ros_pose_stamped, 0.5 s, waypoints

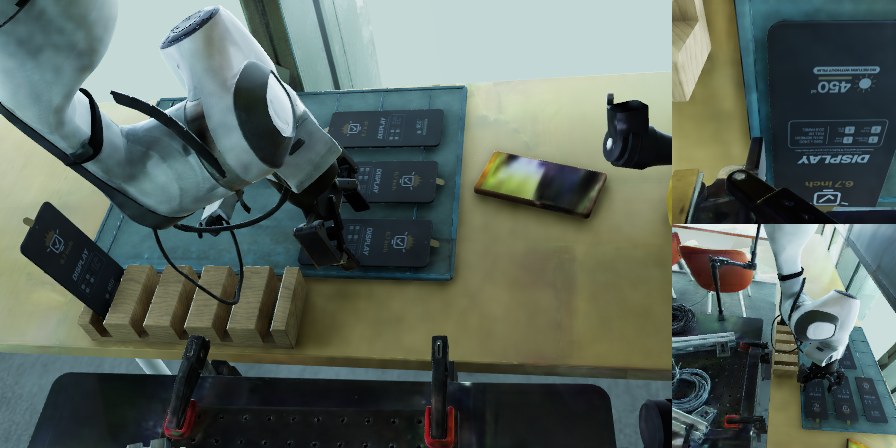R 537 5 15, 1 -31 -95, 100 1 0, 88. Camera -4 -198 714, 61 25 -75, 17 -97 -19
pose: {position: {x: 0.5372, y: 0.0048, z: 0.0146}, orientation: {x: 0.694, y: 0.702, z: -0.111, w: 0.114}}
gripper: {position: 0.0882}

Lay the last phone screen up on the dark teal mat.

pose: {position: {x: 0.5181, y: 0.0435, z: 0.0671}, orientation: {x: 0.701, y: 0.713, z: 0.004, w: -0.016}}
